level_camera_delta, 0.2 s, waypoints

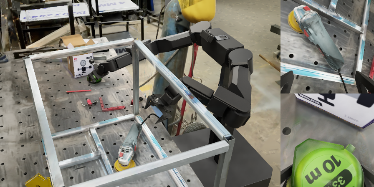R -303 1152 1864, -49 78 38, 61 0 79, 91. L 56 958 1223, -62 78 -6, -56 -39 73, 89. Camera 1175, 0 56 83, 100 0 0

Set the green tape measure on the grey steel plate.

R500483499500500500459 L500500500500500500501
